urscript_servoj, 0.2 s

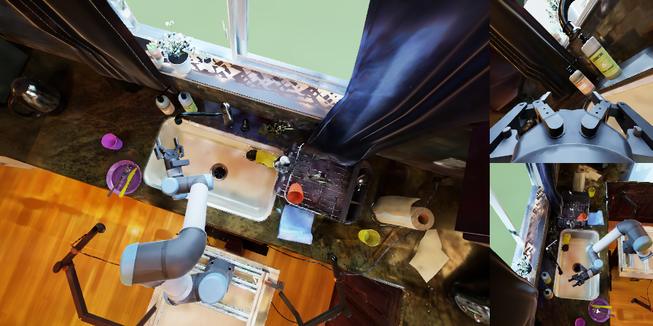R joints -155 -61 112 -52 -278 -135, 566 447 111, 84 54 3, 41 -59 -70, 85. Camera 396 -20 1271, 15 5 -99, 30 -95 0
servoj([-2.7100, -1.0678, 1.9491, -0.9116, -4.8573, -2.3634])
rq_move(1)

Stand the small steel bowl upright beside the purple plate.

servoj([-2.7553, -1.1504, 2.1024, -1.0164, -4.6642, -2.1251])
